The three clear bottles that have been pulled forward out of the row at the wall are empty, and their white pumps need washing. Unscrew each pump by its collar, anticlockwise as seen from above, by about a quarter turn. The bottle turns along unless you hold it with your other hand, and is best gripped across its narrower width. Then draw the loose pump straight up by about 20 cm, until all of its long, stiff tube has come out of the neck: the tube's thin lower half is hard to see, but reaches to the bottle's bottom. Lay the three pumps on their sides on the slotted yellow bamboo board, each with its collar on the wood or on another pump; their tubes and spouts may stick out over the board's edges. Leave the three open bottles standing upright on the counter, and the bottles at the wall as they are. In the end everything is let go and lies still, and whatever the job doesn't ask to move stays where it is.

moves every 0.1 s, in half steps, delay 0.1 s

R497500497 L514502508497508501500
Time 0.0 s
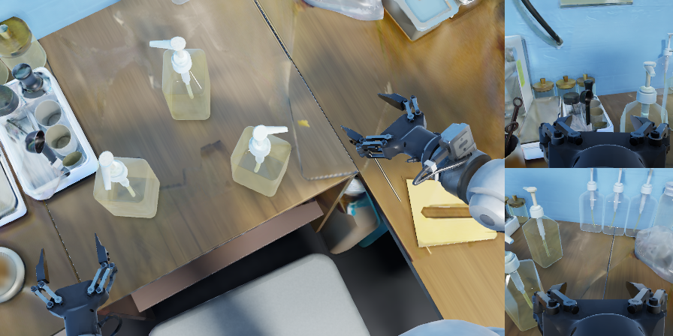C574 R547750346447558562575499566090e653666248 L423751290472528592596502529089e469727137

R494500493501500503500 L527506514496516505500
R490498487503498503493 L540508524494524508500
R490500483505498504493 L551512528492528509500
R487502479505500504492 L558512531491534511500
R488504477503500503495 L563514531491536511500e417500521
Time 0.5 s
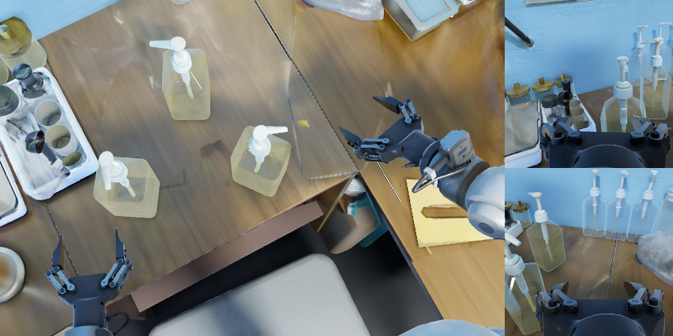C574 R545749344445554564575498566083e653666248 L435753296491532594599510506089e457727139

R483502478502498505495 L561516530491536511500
R484502480504498506500 L564514529491538511500
R484504480505498504495 L560512528491536511500
R483504478503498503500 L560512528491536511500
R481504479504498506495 L560512528491538511500
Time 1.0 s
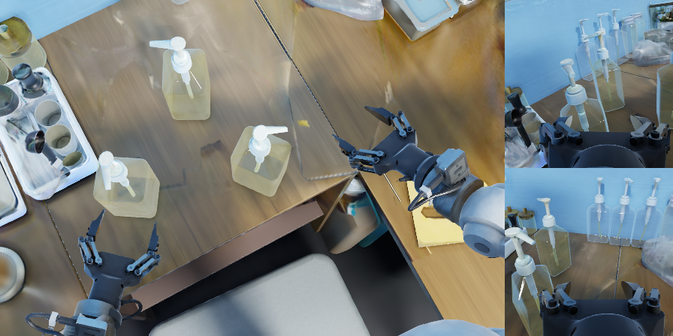C574 R542749340442549565574499567077e653665248 L450756302516539591595518475089e439728147

R481504479504500506500 L556510526490536513500
R479508478503500503495 L554510525490536513500
R477504477505498504500 L557508524493538512500
R475504478504498506494 L550506526493536512500
R476504479502498505500 L548506525491536511500
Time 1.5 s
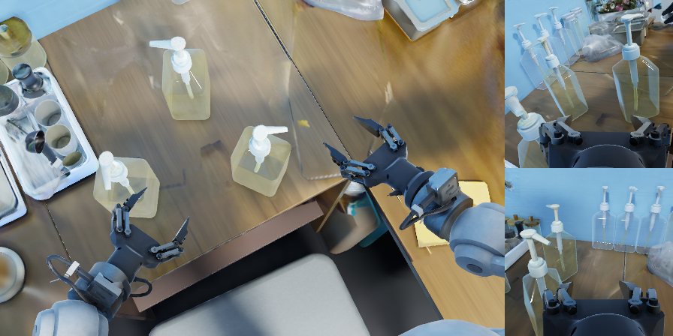C574 R537749336440543568575499567071e652665254 L466758308540549577579524443089e423729165

R474504480505498504500 L545502528490536513500
R475502483505500504500 L539502530492536514500
R471506477503498503500 L537498531493536512500
R470504478505498504500 L533500529491536511500
R468506478504498506500 L529498534491536511500
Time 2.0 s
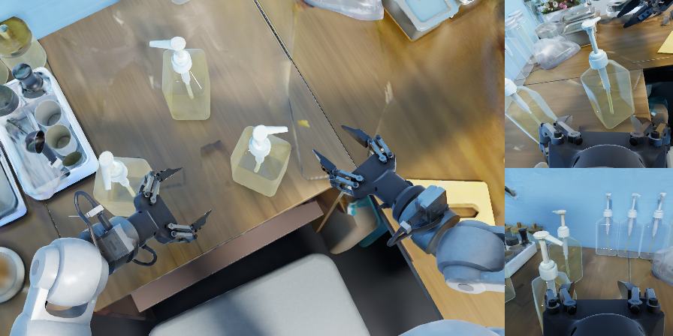C574 R532749333439537570576500565068e649665266 L478759314557560556552525419089e413728189

R468508478505496504500 L526498535491536511500
R466510477506496502500 L519500536490534513500
R466512477503496503500 L517504538490534513500
R462514473501494503500e440514583 L514504539491536511500
R466510477503496503500 L509506539490536513500
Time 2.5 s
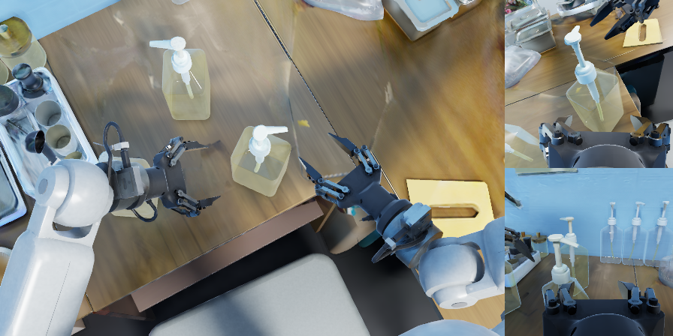C574 R526750329438531573576500565068e637664290 L485758322565570529519522404089e412722218

R466508477505498504500 L505508539488534512500e502438612
R466510477503498503500 L505506539488532512500e507428612
R463510475503498503500e467546527 L499508539488532517500
R467508480505500504500e477552514 L504506536487532514500
R482510486 L500504526492518509500e517444566
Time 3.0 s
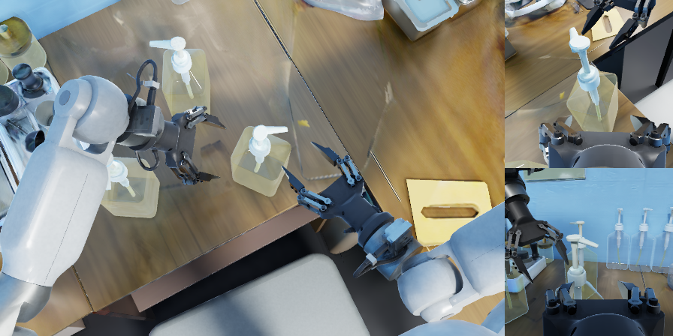C574 R519750326438525574576499564068e626672302 L488759330561579501485513402089e416709245

R484510487 L495504522494514508500e511440555
R482502490503500503500e494530498 L491506520493520510500
R479500489e499536493 L504502521493518510500
R491508492 L499502517495510507500
R492504494502502501500 L496502514495508507500e516452535
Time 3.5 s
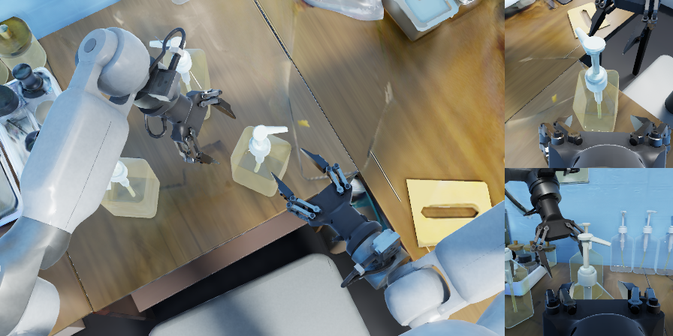C574 R515751323437523575577500564068e624680302 L490759335555583486468506406089e424697260

R489502495 L496502514495510507500e518446538
R484502491e506526485 L499502517496510509500
R486500492e514526478 L500502515496508509500
R499502497499502502500 L498500510496506505500
L493500506e507472514
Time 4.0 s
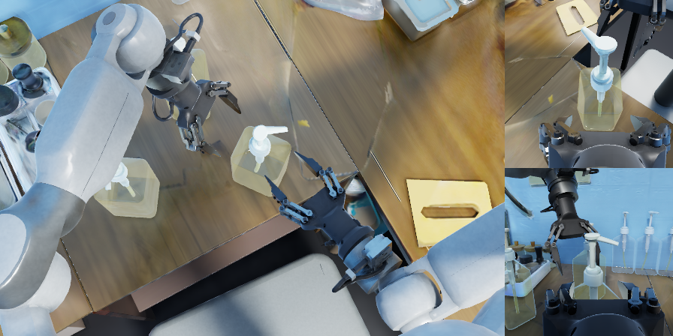C574 R512752322438521575577500564068e624684301 L491759338549584479459500409089e430687268

L490504502
L495502502
hold
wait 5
R488504512 L511520496
R476510525 L522540490500502500500
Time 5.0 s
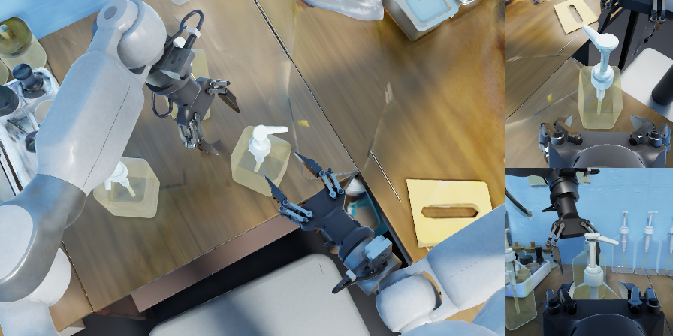C574 R512752322438521576577500563068e624685301 L490760339548585478459500409089e431685270

R466508538 L532558481
R462508543e487518505 L536564481e512508503
R472502529e498518495 L524544484e507494505
R481506524502502501494 L514540487
R477512527500500500494 L522542490
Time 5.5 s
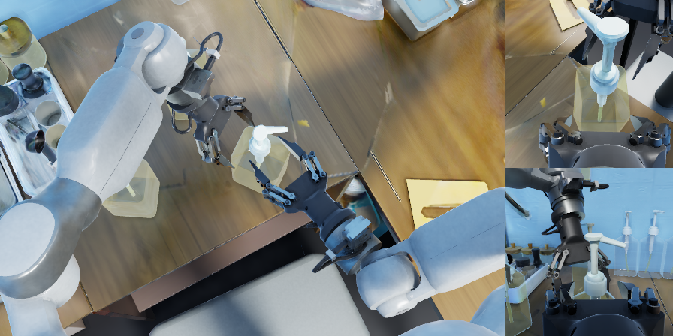C574 R505754331438521576578500563066e620688303 L497773336548585478459500409089e434687271

R479508524500500500490 L522536485
R488500517500500500493 L511522489
R495500507500500500461e505506493 L503508497500500500476
R498498504500500500464e508506492 L502506496500500500476e498490504
R503502499500500500475 L501502498500500500484e498488504
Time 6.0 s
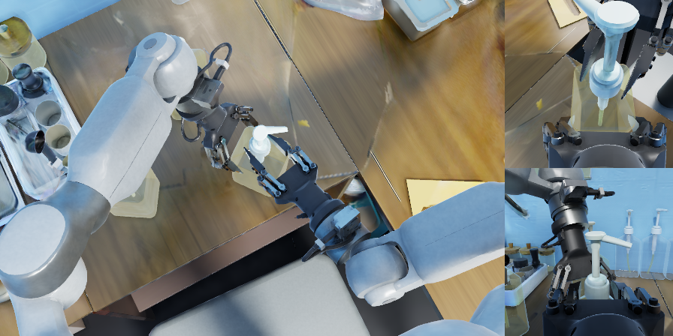C574 R501755334438521576577500563043e619689304 L500778334548585477458500409081e435689271

R503504499500500500484 L499504497501502503486
R501502498500500500484 L501504498499502502486
R501502498499500497484 L499504497500502500486
R501502498499492497490
R499502497500484500490
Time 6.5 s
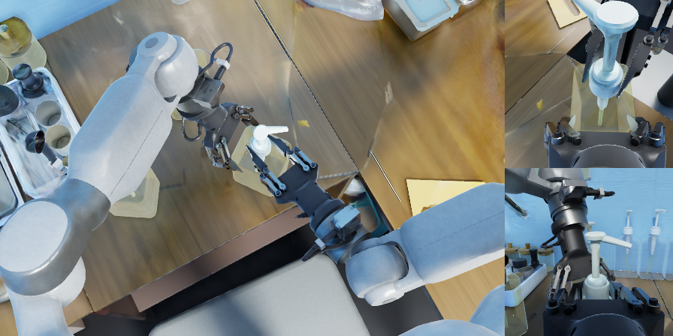C574 R501755334437521575577500564039e620689303 L500778334548585478458500409080e435688271

R501502498500476500490
R502502496500470500490
R503502497501466498490
R503502497501464498490 Le500486504
R503502497501462498490e538466466 Le500484504
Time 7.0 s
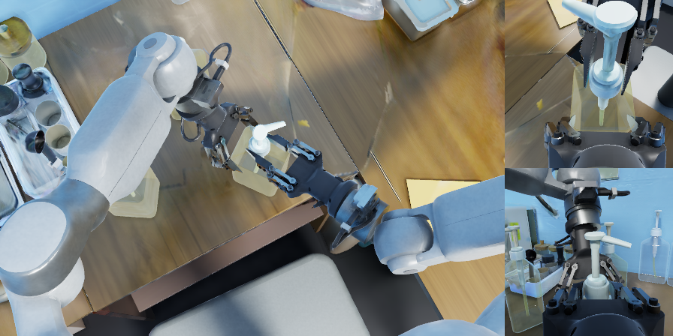C574 R500755333420520557558501581039e628679298 L500778334548585478458500409080e435688271

R505502498501462498490e530474471
R504502500501464498490
R504500502501464498490
R504500502501462498490
R504500502503462499490
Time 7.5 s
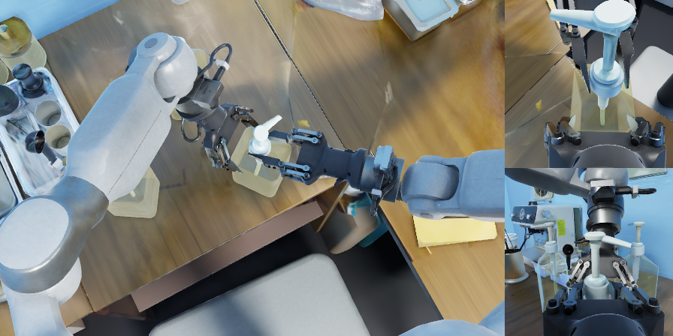C574 R500755331405521522523501597039e633673295 L501778334548585477457500410080e435686272

R501500503503464499490
R500500504503464499490 L497502503
R500500504503464499490 L497502503e500486504
R498500504502462501490e469522526 L495502502e500486504
R496500505502462501490e463528530 L492502503
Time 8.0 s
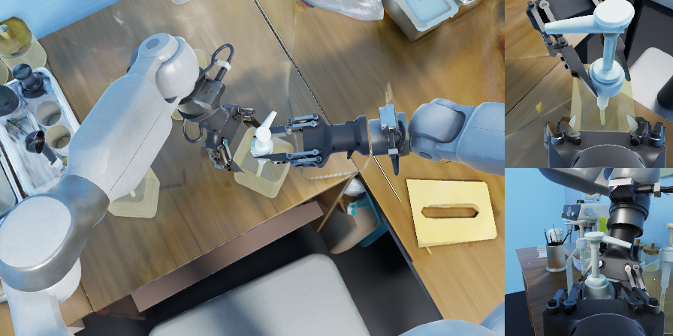C574 R501755330403521492492501600039e628674299 L501778334549584477457500410080e435685272

R498502506502464501490 L492502503
R496502505502464501490 L495502502
R496502505503464499490 L495502502
R496500505503464499490 L493502501
R496500505500466500490 L493502501
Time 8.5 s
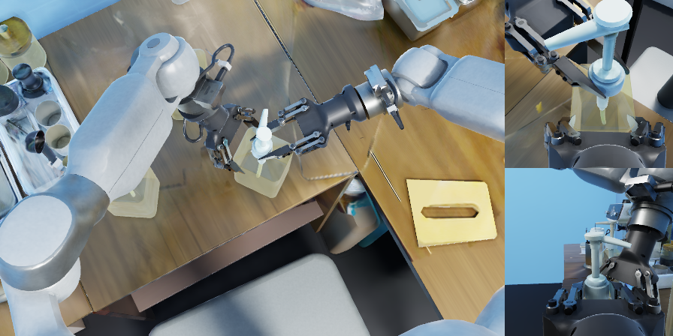C574 R502755329411520459458501591039e617680308 L501778334549584477457500410080e435685272

R495500507500474500490e449532524 L495502502
R495500507503480499490e459528515 L495502502
R495488507502490501490 L495502502
R495478507 L496502500
R497452507502508501490
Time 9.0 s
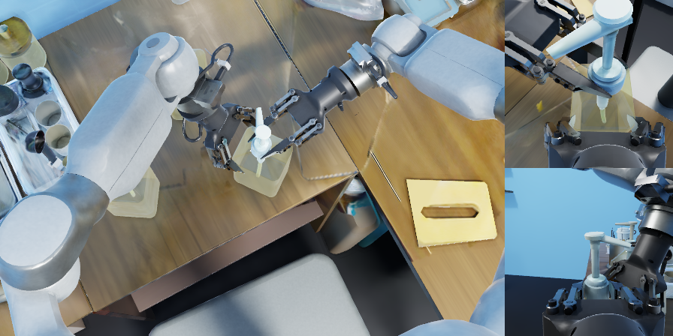C574 R502754329421521443442501581039e608684313 L501778334548585477457500410080e435684272

R497430507502514501490
R502436505502512501490 Le501490503
R504438502502516501490 Le500488504
R501430503500522500490
R504420500502524501490
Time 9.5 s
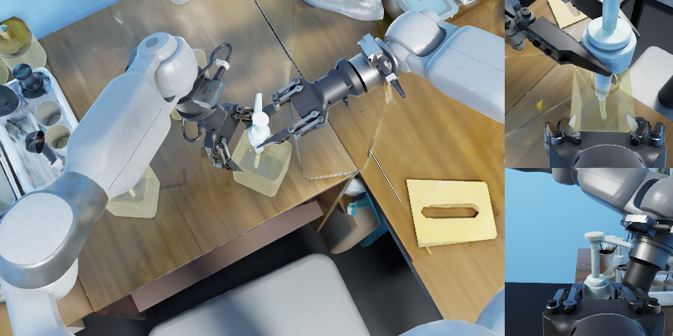C574 R500740330414521453453501588039e618676308 L501778334548585478458500409080e435683273

R506446501502516501490
R506444501501514503490
R500434504502522501490
R501418503502524501490
R503442499502514501490
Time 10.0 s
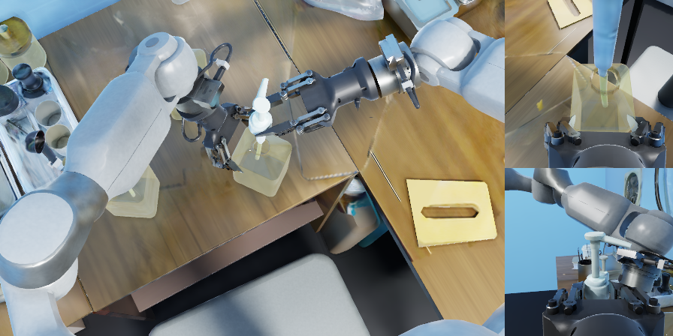C574 R500725330407521470470502595039e631669297 L501778334548585478458500409080e435683273

R502444501503516503490
R500442504502520501490
R503440499502518501490
R502446501501514503490
R502460501501510503490
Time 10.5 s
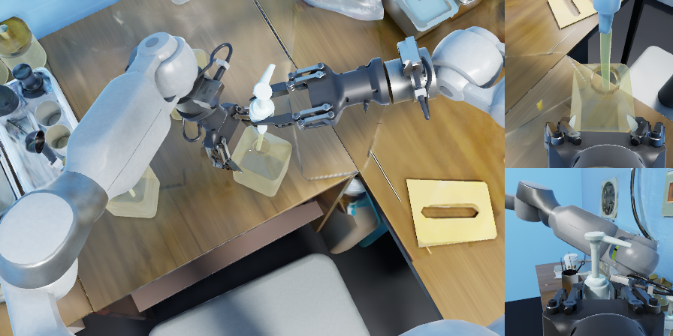C574 R500711331403521486486501599039e640665285 L501778334548585478458500409080e435683273

R501468503502510501490
R499472502502512501490
R500474500502510501490
R500478500500508500490
R499478502500508500490
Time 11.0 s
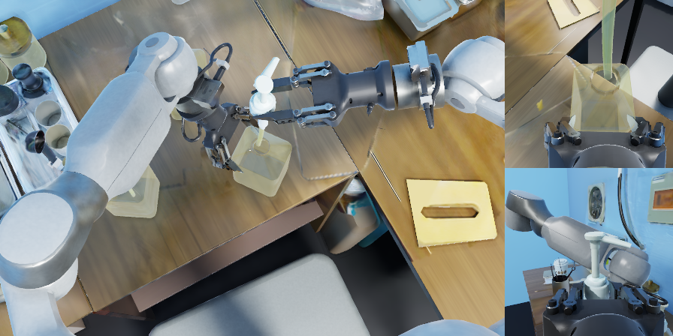C574 R501705331402521494494501600039e644664279 L501778334548585478458500409080e435683273

R500480500502508501490
R500480500501508503490
R500484500
R500490500
R499494502
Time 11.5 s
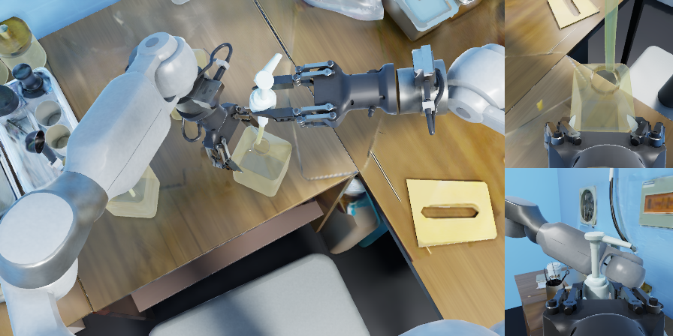C574 R501702331402521499499501600039e645664276 L501778334548585478458500409080e435683273

R499496502
R499496502
hold
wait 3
R514504504496506500490 L501502498499500502514
R529506508489512500490 L501502498499500502510
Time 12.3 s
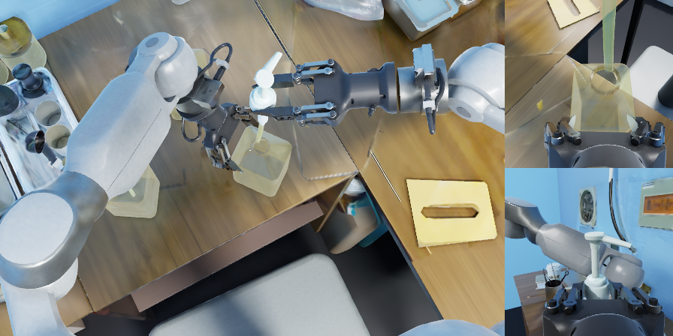C574 R501701332402520500500501600039e646663275 L501778334548585478458500409080e435683273

R544518514481518498490 L496488500500500500508
R550526519478522499490 L493468506
R550534521477524499490 L479448513
R550536521477524499490 L474436515
R535528515483518499490 L481448514
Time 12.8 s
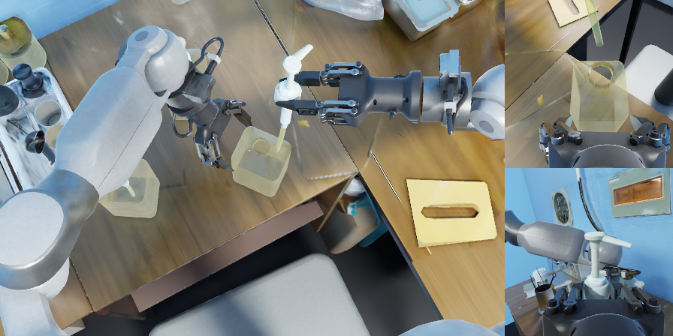C574 R511706336403521513517518597039e649662266 L496772335547585477458499409088e433680272

R536534518480520500490 L472456510504496495500
R543540523476524501490 L461456505505494493500
R531532513483516499490 L469468506504494495500
R531532513483516499490 L477472508504496495500
R539540521478524501490 L469472506505494493500
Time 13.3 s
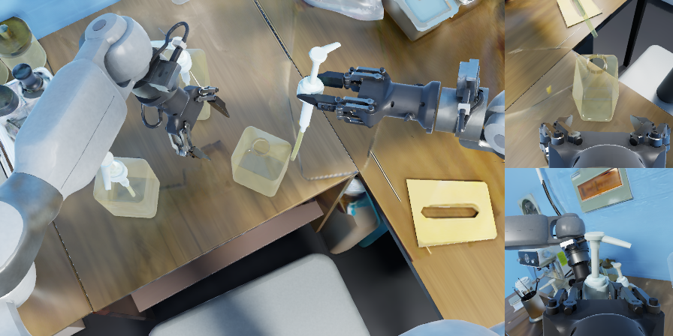C574 R520713342407524527534535587039e651660260 L486763337550584482462503408088e424674268

R551550524474528500490 L447470517505490493500
R550550521471528501490 L451474518503490493500e474480485
R549550523471528501490 L454478517502490494500e481482490
R550550521474528500490 L444484519503488497500
R550550519474528500490 L446486518504488495500
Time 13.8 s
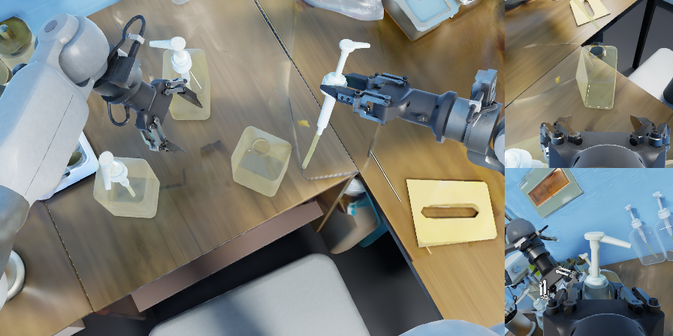C574 R532725349416532544554554565039e652658255 L471759341555583489471507404088e417672264

R551550518471526501490 L450486520504490495500
R551550518471526501490 L451486518502490494500
R555550519473528502490 L450486516502490494500
R555552515473528502490 L447488512504490495500
R558554512473528502490 L448488510504490495500
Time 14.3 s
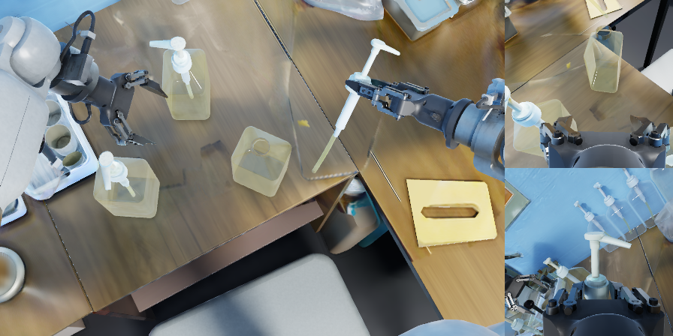C574 R544735354426542553565567537039e653657253 L459757344558581496479510403088e413672261

R558552507473526502490 L451488507502490496500e487486490
R558552501471526501490e503504484 L453488504502490496500e487484490
R559552495471528501490e502504479 L449490498503492499500
R558546492473528502490 L450490494503492499500
R553546479473526502490 L457490493501494498500
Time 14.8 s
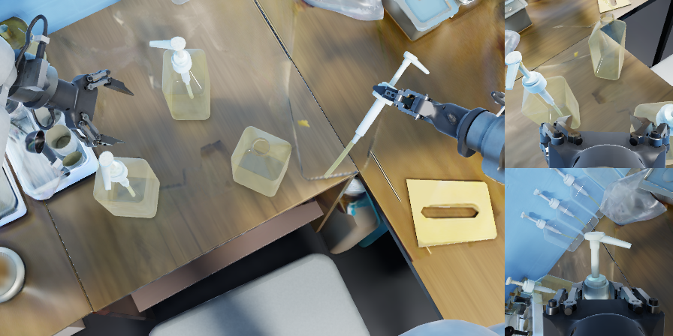C574 R558748355440555558569573502039e653657250 L445755344560580502488512401088e408670257

R549548471473524502490 L465488490501496498500
R532532477484514502490 L481492494
R529532473484516502490 L482492490501498498500
R536542461477522503490 L481494483501498498500
R527532468482514501490 L484494487e488482488
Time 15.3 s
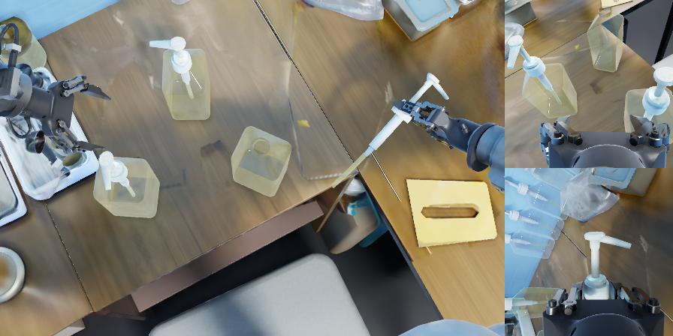C574 R568758349449565556565572475039e653656246 L436755341560580505492512401088e404669253

R528532466482514501490 L488496486498498499500e491480492
R530540456477520503490 L490498478
R526534463482516501490 L491498481497498501500
R524534460482514501490 L493500482
R527540453477518503490e501510477 L497500477497500501500
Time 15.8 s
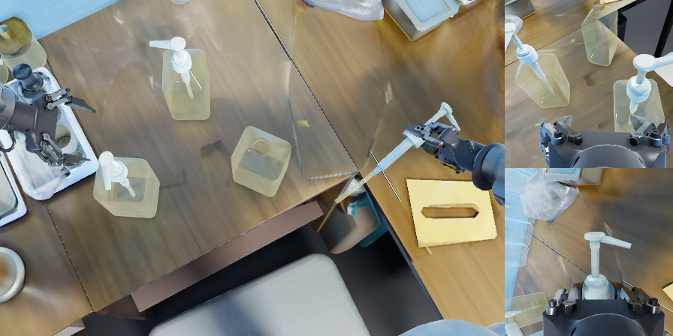C574 R575767339456574551557567453039e653655242 L431755336559580505494510401088e400667248

R524536458480516502490e502514475 L494500478
R522530464481516503490 L496500479497500501500
R523538456479518504490 L497502477497500501500e491478490
R521536461482514501490 L496502479e494478493
R525542461482514501490e502522481 L495502476497502503500
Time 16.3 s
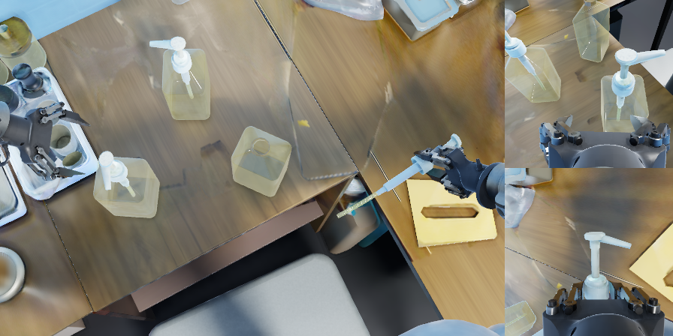C574 R580775329460581543548558435039e654656239 L428757330558581503495507400088e398664245

R527548457477518503490e501530477 L497504472494500504500
R524542465481518503490 L499504478494500504500
R518540477488512502490 L502504481
R514544478488508502490e499532491 L501502483497502503500
R515540480488506502490e499540487 L500502485
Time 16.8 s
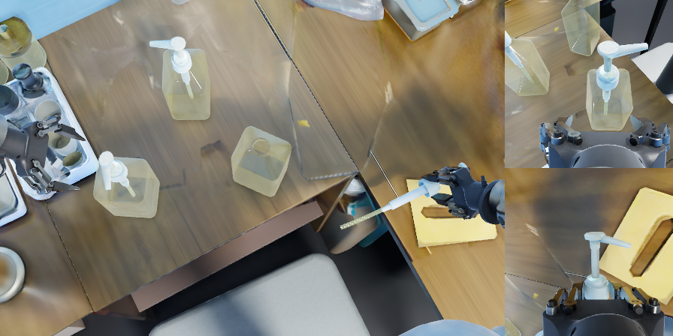C574 R585786320463586534538548421039e654661237 L425759324555584499495502400088e396662242

R508528491492506503490 L504498491497502501500
R508518497496506500490 L505498493e503482503
R503518497e498536480 L504498495e504480506
R501518498e495546472 L503498497
R500516504 L505498498499500502500
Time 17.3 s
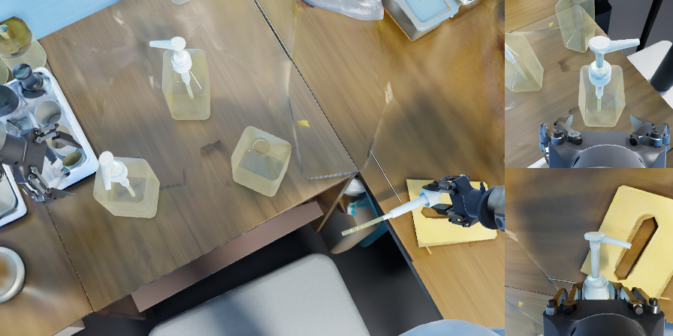C574 R586793317464588531535543417039e653669234 L424760321553585497495500400088e396659242

R502516505 L507496499
R502518501e494538478 L507496499
R503518499e490548467 L505498498
R500510504 L506498501
R501506503502502501516 L506496502e507486509
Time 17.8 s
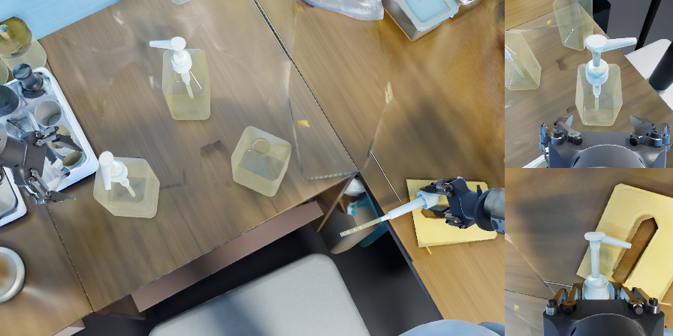C574 R586796317464588531535544417039e652676229 L424760320553585497495500400088e396659242

R503506499500500500516e488536471 L506496502e507484509
R503504499498500499513e490534472 L506496502
R501500507 L506496502
L504498502
R503502499
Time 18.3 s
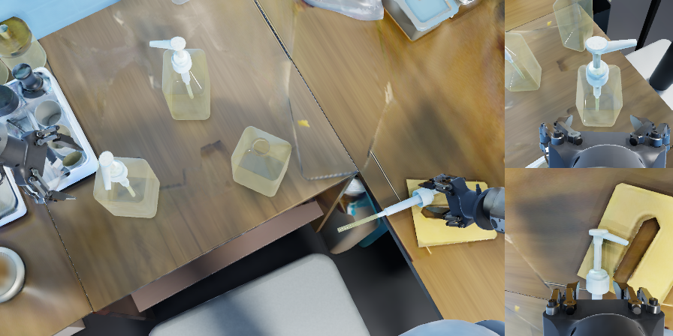C574 R586796318464588531535544417053e651681226 L424760320553585497495500400088e396657242

R502502496
R501502498
hold
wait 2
R509480495
R515458489
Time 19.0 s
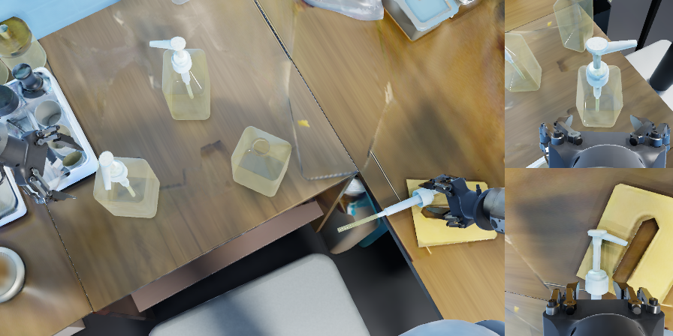C574 R587796317464588531535543417053e651681225 L424760320553585497495500400088e396657243

R504438491505496498500e487502440
R492428492508490497500e484510441
R487436501507492499500
R473448512511488494500 Le507490509
R454454517513480490500e498512506 Le507488509
